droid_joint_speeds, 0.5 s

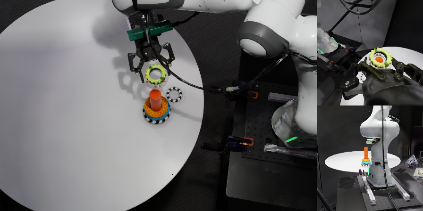R joints -23 32 0 -98 36 80 31, 495 -34 246, -37 79 -49, 90 43 0, 85. Camera 413 429 1489, 5 -29 -96, -99 -15 0

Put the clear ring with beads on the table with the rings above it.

[-0.12, 0.27, -0.05, 0.17, 0.00, 0.06, -0.08, 0.49]
